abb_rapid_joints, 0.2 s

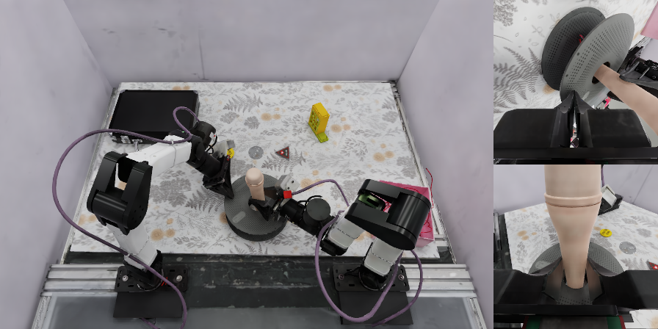R joints 56 97 11 87 0 1, 210 7 118, 56 83 1, 83 -56 -1, 36. L joints -23 101 63 -42 38 -15, 235 84 79, -11 -62 -78, -16 -76 63, 0. Camera -181 22 943, 51 1 -86, 0 -100 -2
T_ROB_R: MoveAbsJ [56.1,97.4,11.2,87.3,0.2,1.0], vmax, fine, tool0;
T_ROB_R: g_MoveTo 36.3;
T_ROB_L: MoveAbsJ [-22.9,100.8,62.7,-41.7,38.0,-15.4], vmax, fine, tool0;
T_ROB_L: g_MoveTo 0.0;

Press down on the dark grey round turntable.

T_ROB_R: MoveAbsJ [56.0,96.6,9.4,87.3,0.2,0.7], vmax, fine, tool0;
T_ROB_R: g_MoveTo 30.5;
T_ROB_L: MoveAbsJ [-23.0,101.2,63.0,-42.4,36.5,-14.9], vmax, fine, tool0;
